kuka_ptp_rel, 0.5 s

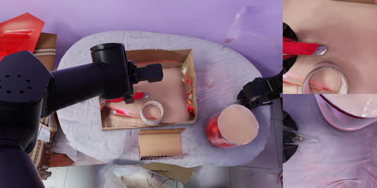R joints -31 -43 50 -71 26 1 67, 423 -296 15, -3 17 -98, 97 23 1, 27. L joints -72 32 -110 -79 36 39 -30, 449 145 21, 2 -18 -98, -99 -10 0, 28. Camera 156 193 850, 34 -10 -94, -4 -99 10

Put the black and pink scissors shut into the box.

R: PTP_REL {A1 1.00, A2 -4.51, A3 -2.35, A4 -10.17, A5 -1.66, A6 4.78, A7 4.63}
R: GRIP(0.0)
L: PTP_REL {A1 0.02, A2 -0.06, A3 0.06, A4 0.04, A5 0.19, A6 0.23, A7 0.15}
L: GRIP(43.2)
